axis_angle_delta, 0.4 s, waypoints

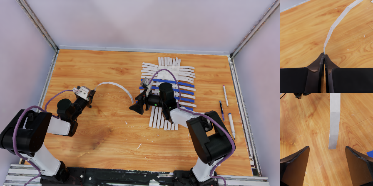R 347 -12 76, 25 93 -27, 86 -34 -38, 69. L 411 212 62, 89 -42 -16, -44 -88 -15, 1. Camera 49 -48 855, 41 1 -91, 2 -100 0

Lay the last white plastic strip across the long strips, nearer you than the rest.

right position: 0.6 0.5 0.4; rotation: 0.25 -0.96 -0.10 2.7; gripper: 7.0
left position: 1.0 -0.9 2.4; rotation: -0.01 -0.90 -0.43 6.8; gripper: 0.0
